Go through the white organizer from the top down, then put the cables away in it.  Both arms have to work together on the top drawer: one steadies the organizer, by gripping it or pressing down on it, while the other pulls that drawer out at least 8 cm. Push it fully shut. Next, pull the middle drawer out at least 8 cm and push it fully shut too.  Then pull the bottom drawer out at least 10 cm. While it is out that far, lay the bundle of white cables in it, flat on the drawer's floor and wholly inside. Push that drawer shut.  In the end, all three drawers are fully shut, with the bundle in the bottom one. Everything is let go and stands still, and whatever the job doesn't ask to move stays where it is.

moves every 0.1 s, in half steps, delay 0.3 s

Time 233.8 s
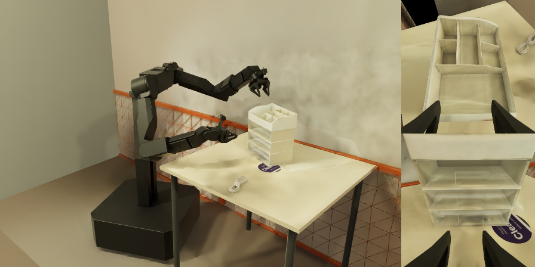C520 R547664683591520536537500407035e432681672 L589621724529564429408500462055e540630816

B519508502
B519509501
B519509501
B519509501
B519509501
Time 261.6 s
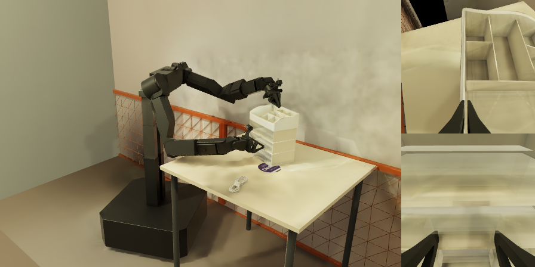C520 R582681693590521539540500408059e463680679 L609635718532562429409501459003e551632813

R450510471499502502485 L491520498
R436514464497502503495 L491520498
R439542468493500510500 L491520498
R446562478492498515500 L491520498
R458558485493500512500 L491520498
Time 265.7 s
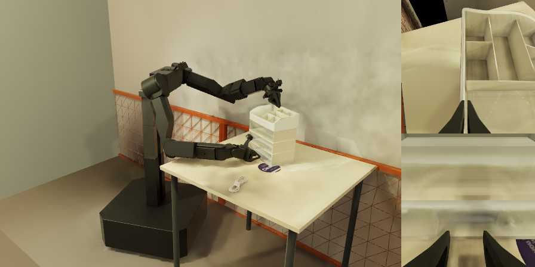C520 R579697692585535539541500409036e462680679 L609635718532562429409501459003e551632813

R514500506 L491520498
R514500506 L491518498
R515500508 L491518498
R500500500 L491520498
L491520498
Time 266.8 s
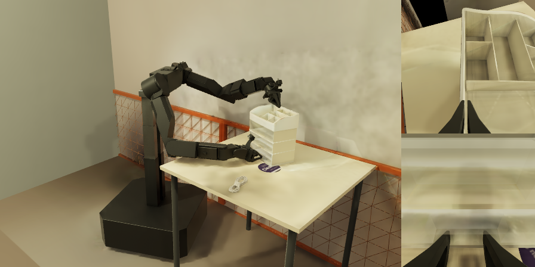C520 R582698693586534539541500409037e464680679 L609635718532562429409501459003e551632813

R494502500500500500511 L491520498
R484504494 L491518498
R460498483499500498505 L491520498
R436502475500500500505 L491520498
R422502466500500500505 L493520498
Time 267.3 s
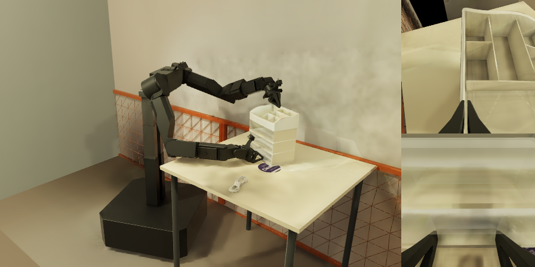C520 R582698693586534538541500409064e462680679 L609635718532562429409501459003e551632813

R426502467500500500505 L494520500
R438502474498500501504 L494518500
R448502478 L494518500
R453502480498498499504 L494518500
R455502482498498501504 L494518500
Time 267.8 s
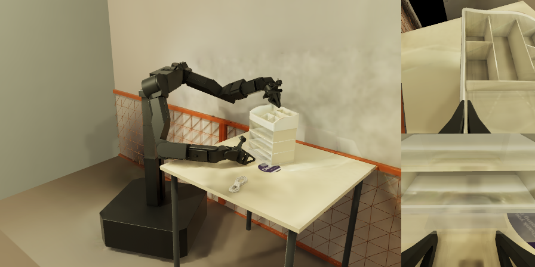C520 R567698687586533538541500409064e451681676 L609635718532562429409501459003e551632813

R462502484 L494518500
R472502489 L494520500
R476502490 L494518500
R478502490 L494518500
R476502490 L494520500
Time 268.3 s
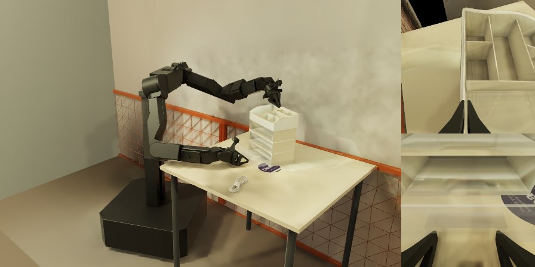C520 R559698684586534539541500409064e443681674 L609635718532562428409501460003e551632813

R476502490 L494518500
R479502492 L494518500
R483502492 L494518500
R486502494 L494518500
R488502495 L494518500
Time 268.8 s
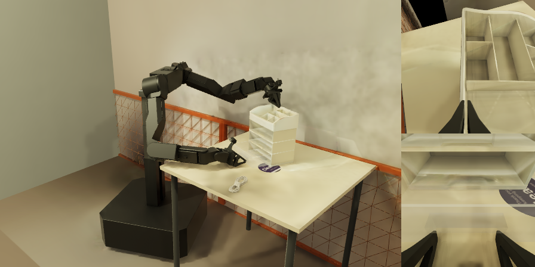C520 R556698682586534539541500409064e440681673 L609635718532562428409501460003e551632813

R488502495 L494518500
R491502496 L494518500
R491502496 L494518500
R493502496 L494518500
R493502496 L494518500
R493502498 L494520500
R496502499 L494518500
L494518500
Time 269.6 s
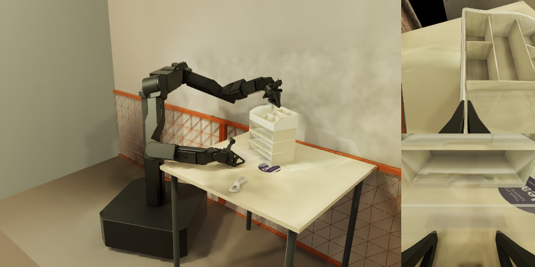C520 R555698682586534539541500409064e439680673 L609635718532562428409501460003e551632813

L494518500
L494518500
R499502498500500500496 L494518500
L494518500
L496518499
R504498499 L496518499
R504496499 L494518500
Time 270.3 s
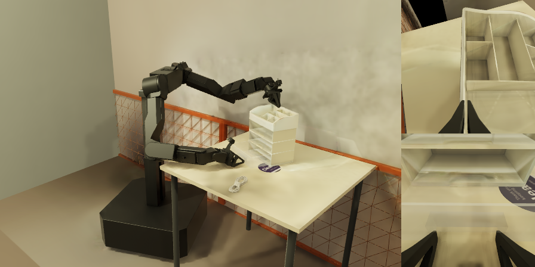C520 R554698682585534539542500409061e438680672 L609635718532562429408501460003e551632813

R504496499 L494518500
R497496497 L496518499
R490496495 L496518499
R480486489505510503500 L494518500
R471480485508520506500 L496518499
R478474490508524506500 L496518499
R492470494510524505500 L494520500
R502460491514528504500 L494518500
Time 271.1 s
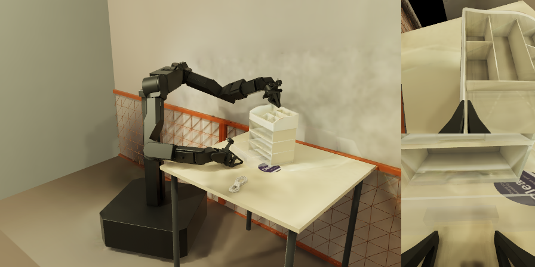C520 R551697678587536533534504406061e435681674 L609635718532562429408501460003e551632813

R500456479515532508500 L496518499
R498468471515532508500 L494518500
R500478471514532506500 L494518500
R500490471515534508500 L494518500
R502490470513534509500 L496518499
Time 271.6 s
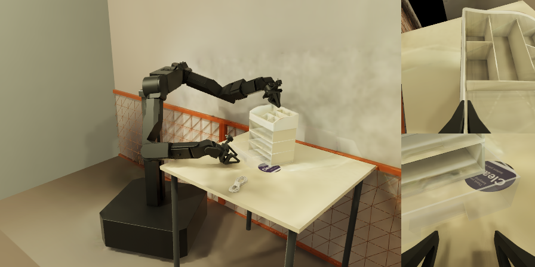C520 R549690670589543511505515401061e432685679 L609635718532562429408501460003e551632813

R503490468513532509500 L496518499
R507484465512534507500 L496518499
R506482463512534507500 L494518500
R508486469514534506500 L494520500
R507486467512534507500 L494520500
